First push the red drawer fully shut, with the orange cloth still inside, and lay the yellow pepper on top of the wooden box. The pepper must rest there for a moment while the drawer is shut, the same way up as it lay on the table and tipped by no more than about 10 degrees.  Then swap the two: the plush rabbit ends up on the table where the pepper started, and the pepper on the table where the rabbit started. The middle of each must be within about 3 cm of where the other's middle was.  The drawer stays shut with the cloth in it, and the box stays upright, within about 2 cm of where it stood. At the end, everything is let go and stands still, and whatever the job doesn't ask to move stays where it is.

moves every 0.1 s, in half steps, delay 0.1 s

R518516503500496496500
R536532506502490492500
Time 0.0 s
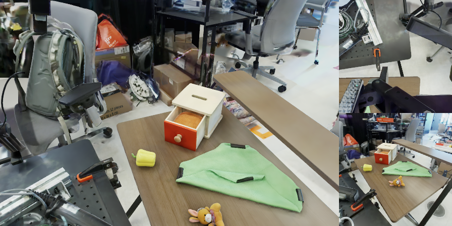C536 R433534370471595508459480589088e370466278

R558552509503486488500
R570566510503482486500
R574570510503482486500
R576570508503480486500
R578570506503480486500
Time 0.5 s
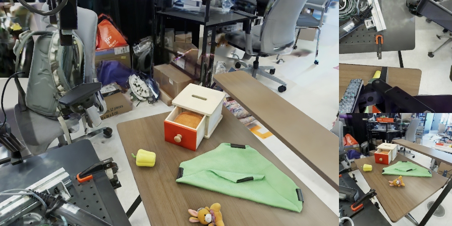C536 R442542372477597508450481584088e374464281

R580570506505480486500
R580570506505480484500
R580570504503480484500
R578570504503480484500
R578570506503478484500
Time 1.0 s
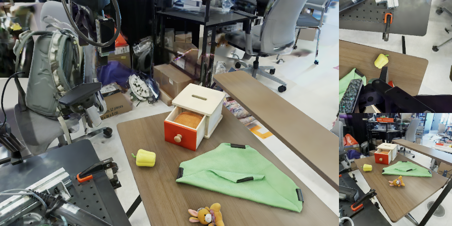C536 R456555375485598509439484577088e382462287

R580570506503478484500
R580570504503478486500
R580570504503480486500
R580570504503480484500
R580570506503478484500
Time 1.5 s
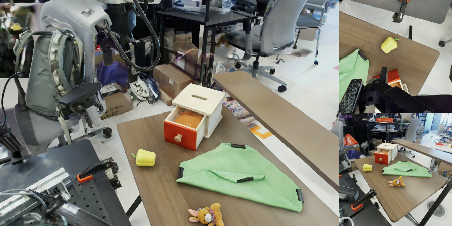C536 R468565377492599510429487569088e390460294

R578570506503478484500
R578570506503478484500
R578568506503480484500
R558550503501484490500
R552544503501486490500
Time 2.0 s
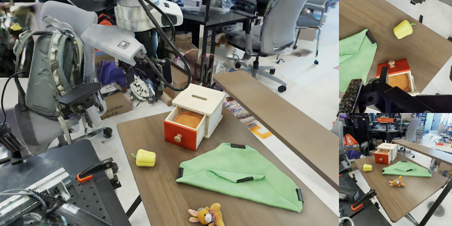C536 R483579380501599513420493559088e401460302

R550536503501486490500
R550532503503486490500
R548530502500488492500
R542528500500490494500
R534520502500492494500
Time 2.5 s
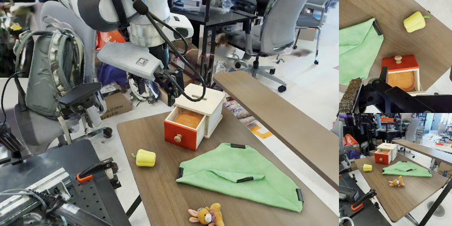C536 R490586381505599514416496554088e408462306

R530518500500492494500
R526514499500494494500
R526514497500494496500
R526514497500494496500
R526514497500494496500
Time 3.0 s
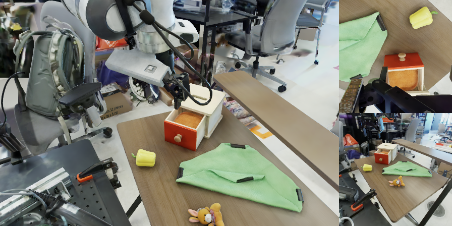C536 R493589382507599515414498551088e411463309

R522512497500494496500
R518510497
R514506497
R512502497
R510502495
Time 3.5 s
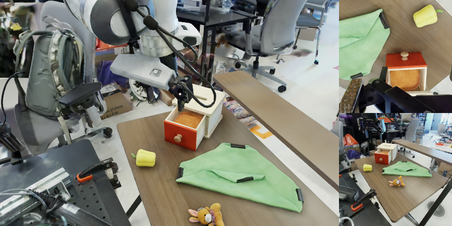C536 R495590382508598516413499549088e413463310

R510500495
R508502494
R506502496
hold
hold
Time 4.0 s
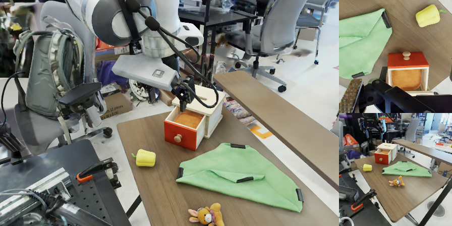C536 R496590382508598516413499549088e414463310

hold
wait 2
R500524502498500500483
R502550506498500500483
R504578508498502500460
R503596512500502500464
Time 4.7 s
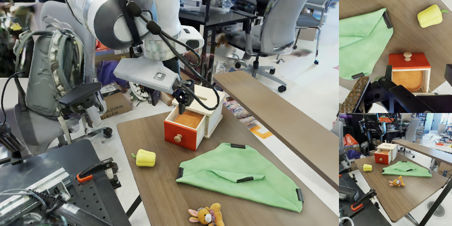C536 R497593382509598515412500548073e416464311

R501606514500502500472
R499606516500502502460
R499604520500502502460
R501598522500500502470
R503594522500500500468
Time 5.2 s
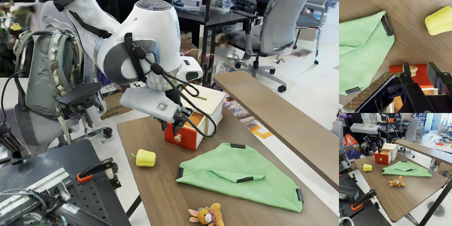C536 R498612382509599514413501549027e427470320

R503592522500500500478
R503588522502500500487
R505584524
R514562539
R521540553
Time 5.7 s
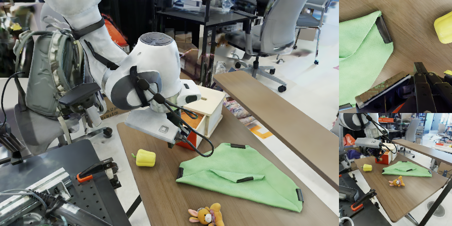C536 R499628385509599514413501549000e437479328

R531518568
R534502578
R534496582
R532494580496504506500
R523498561496506506500
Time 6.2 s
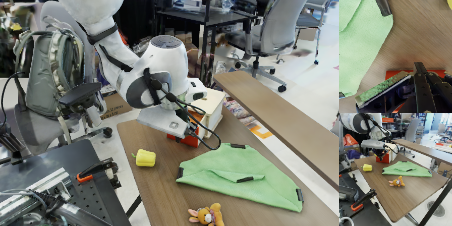C536 R506631396510598517412501547000e441485333

R519500553496506506500
R516502545496506504500
R514502539496506504500
R510502537496504506500
R505502526496504506500
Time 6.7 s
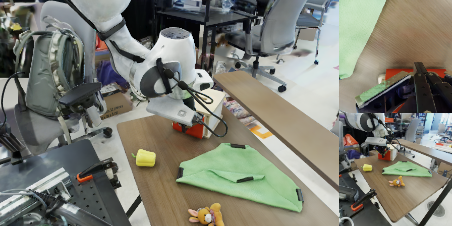C536 R511630406511598517412501547000e442489337

R503502522496504506500
R501502518496506506500
R499502518494506506500
R499502518494506504500
R499500520496504504500
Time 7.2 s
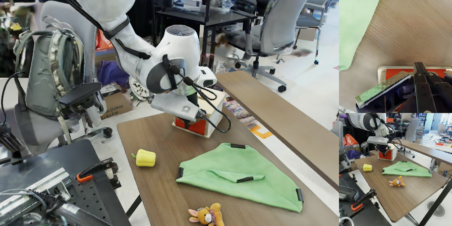C536 R513629410510598517412501547000e443491339

R497502518496504504500
R495502512496504506500
R494502508496506506500
R492502506496506504500
R490502503496506504500
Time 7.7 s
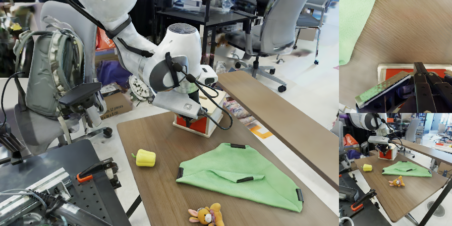C536 R514629412510598516412501547000e443492340

R490502503496504504500
R490502503496504504500
R490502503496504504500
R494502502
R496502500
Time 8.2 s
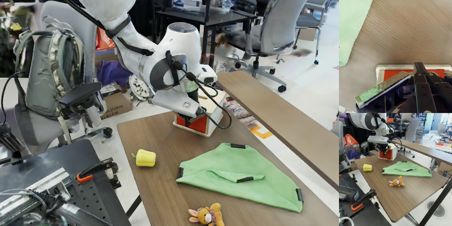C536 R513629413509598515413501549000e443492341

hold
hold
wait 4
R489484479500506502500
R478470463500512502500
R461458442500520504514
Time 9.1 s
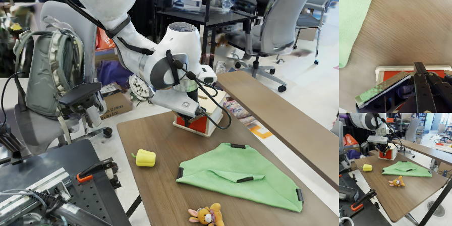C536 R513630412509599514414501550000e442492341

R442446427500528504508
R434450428498538506515
R431456436498544506506
R429466444500548508517
R427474448500552508509
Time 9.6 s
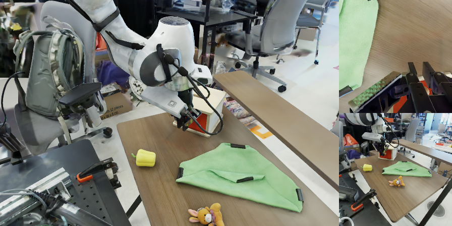C536 R507625403509599510425500567018e437485338

R429476446500552508517
R429476446500552508509
R429476446499552510517
R429476446499554510510
R429474446499554510518
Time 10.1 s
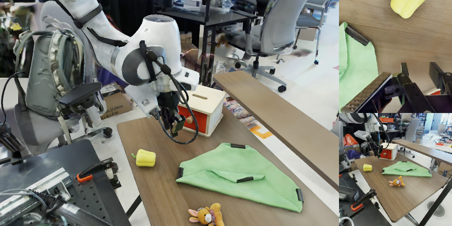C536 R498623395508600505447500585037e430480336

R427474448502554508510
R428474450502552508518
R430476454502548508509
R442478463502538508509
R448478467504532508509
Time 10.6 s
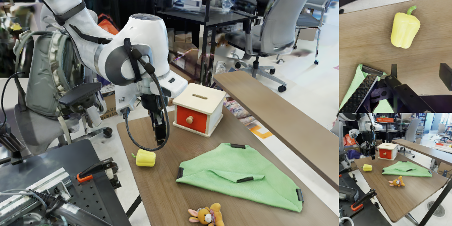C536 R488622387504600500480501598064e423475333

R455480474504528506509
R459480476504524506508
R463482480504520506500
R465482482504518504500
R467482484504518504500
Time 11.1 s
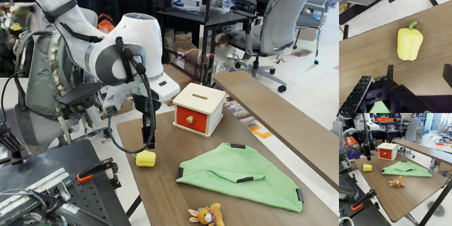C536 R484621383502600499495501600073e421472331

R467484484504518504500
R469484484504514504500
R473484489504510504500
R476484491504506504500
R480484495504504504500
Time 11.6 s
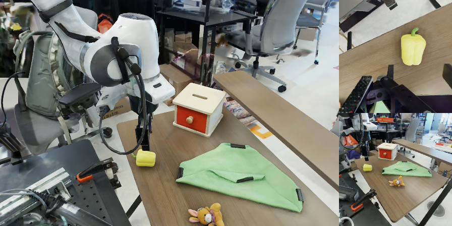C536 R481621381501600498503502600072e420471330

R482484497504502502500
R482486497
R484486497
R486486497
R490490497
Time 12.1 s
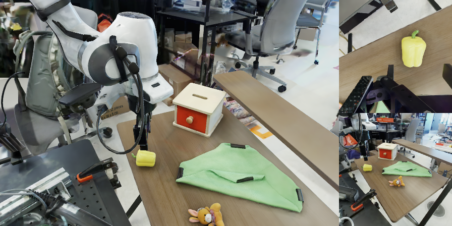C536 R480620380501600499504501600072e419470328

R494494498
hold
hold
R504504502
R504504502
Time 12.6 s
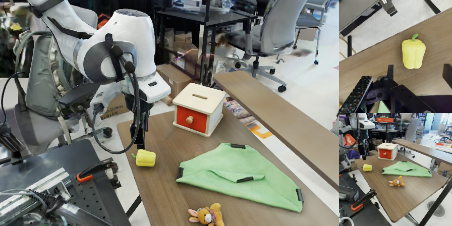C536 R478618380500600500505500600072e418469326

R504504502
R504504502
R504504502
R504504502
R504504502
R504504502
R504504502
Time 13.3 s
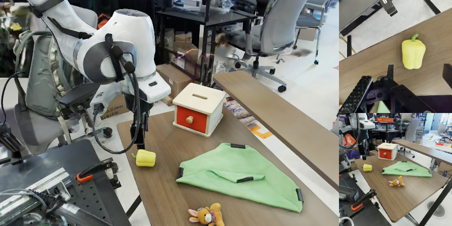C536 R478618380500600500504500600072e418469327

R504502502
R504502502
R504500502
R504500502
hold
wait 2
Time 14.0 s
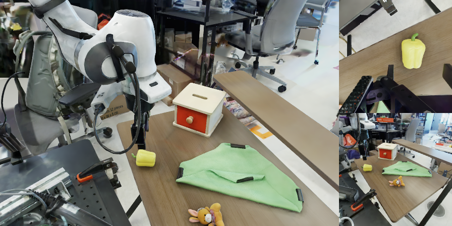C536 R479619380500600500504500600072e418470328

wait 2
R500522502502502500500
R502544506
R502572508
R502594508500502500500
R504580508
R506570506
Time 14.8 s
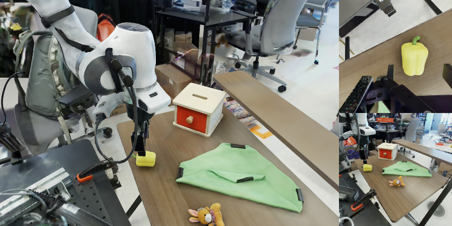C536 R478627380500600500506500600072e421473333

R506558508
R504546508
R504542508
R502528506
R502516506
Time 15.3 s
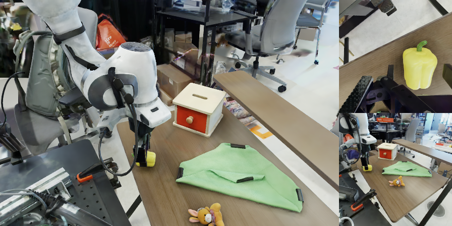C536 R479637380500600499506501600072e425480340

R500508506
R500502506
R498500506504500500460
R498500506504500500460
R498500504502500500460
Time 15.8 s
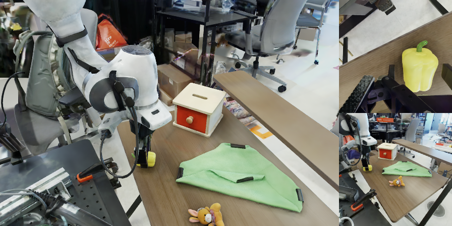C536 R479639381500600500506500600065e427481341

R498500500502500500460
R498500500500500500460
R498500498500500500460
R496502498500500500460
R496502498500500500460
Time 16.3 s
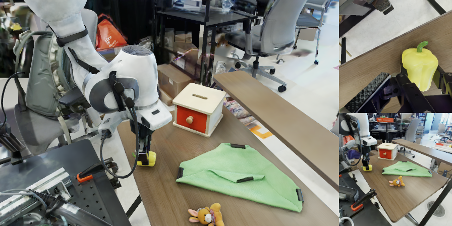C536 R479638381500600501506499600040e427481340

R496502498500500500460
R496502498
R496500498
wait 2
R498480498
R498458498
R504428504
R509400511
R508398508
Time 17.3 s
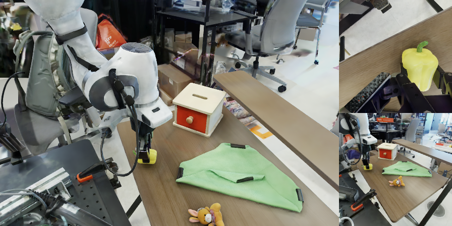C536 R480635382501600502506498600040e426479339

R504406506
R498434500496502504490
R496460494494504504490
R494478492494504504490
R495486490494504502490
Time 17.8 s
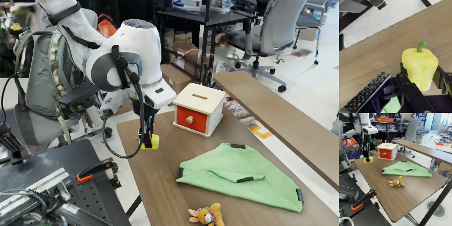C536 R482624385501600503505497600040e422474333

R494486492494504502490
R496486492494504502490
R496486494
R498486498
R500490500
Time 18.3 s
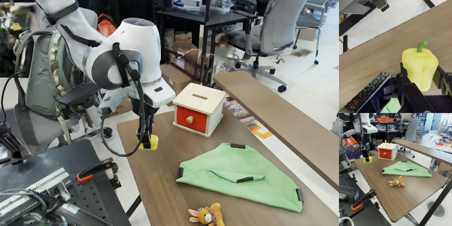C536 R481624384500600501506499600040e421473333

R502496500
hold
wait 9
R513490517
R528476532
R551454559
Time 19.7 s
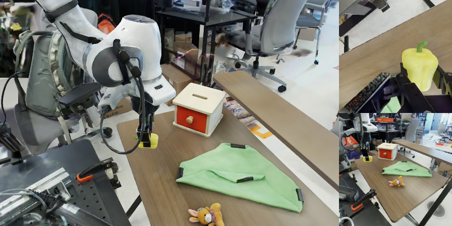C536 R482622384500600500507500600040e421473332

R570438578500498500490
R584430588
R591428595
R588442589
R582454580
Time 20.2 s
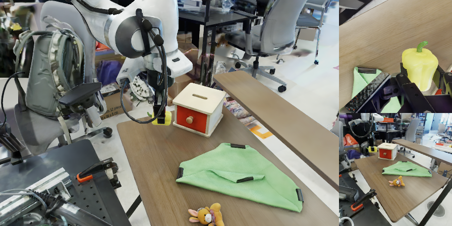C536 R493609398500600502505498600040e422474333

R576468574
R574480574
R574490578
R574496582
R574504586
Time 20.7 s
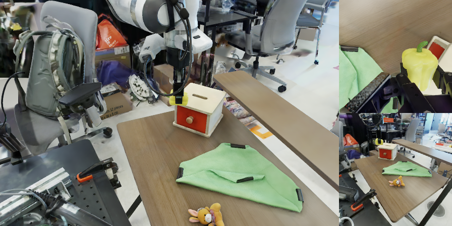C536 R506601410500600501505499600040e426480339

R571512590
R569516590
R560536581
R550556573
R531564554
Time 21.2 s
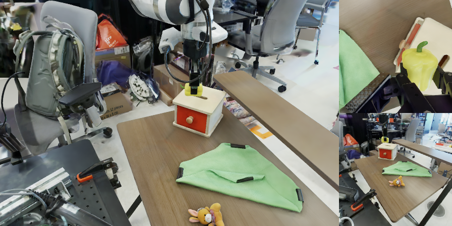C536 R518601422502600499505501600040e433491347

R516564541
R504554530
R501544526
R499528524506502504490
R499518522506502502490
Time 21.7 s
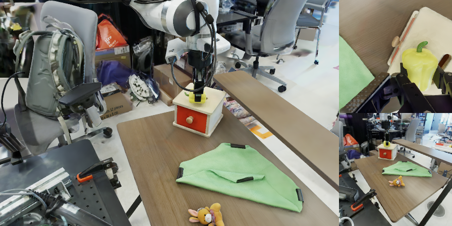C536 R521610425501600497504503600040e437499352

R499512522506502502490
R497510520506502502490
R497512518506502502536
R495512518506502502536
R497510516506502502536
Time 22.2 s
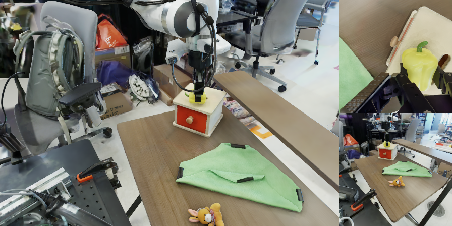C536 R521611426501600498504502600043e438500352

R499508512504502502529
R504504508504502500520
R504502504502500500512
hold
hold
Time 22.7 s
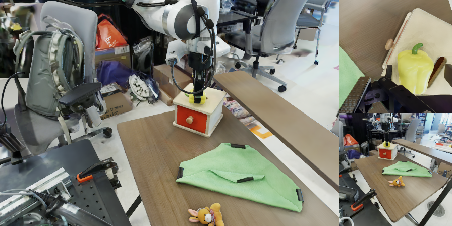C536 R521612428500600500506500600076e438501352

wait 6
R500474498
R500450498
R499424474
R497406444
R495428410
R488460385494496504500
